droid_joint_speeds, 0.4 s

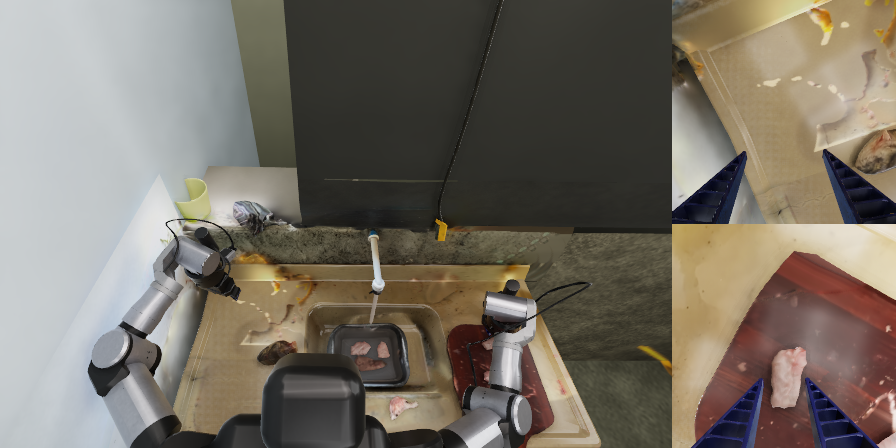R joints -39 -58 -10 -62 -35 94 -46, 405 -607 57, 17 -30 -94, -89 -46 -1, 41. L joints -79 65 -47 -73 83 92 82, 503 291 169, 23 -7 -97, -33 -94 -1, 76. Camera -91 -46 1123, 69 -2 -72, -1 -100 2

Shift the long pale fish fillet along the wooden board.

[0.01, 0.05, 0.03, 0.06, 0.04, -0.09, 0.01, 0.63, 0.00, 0.00, 0.00, 0.00, 0.00, 0.00, 0.00, 0.27]
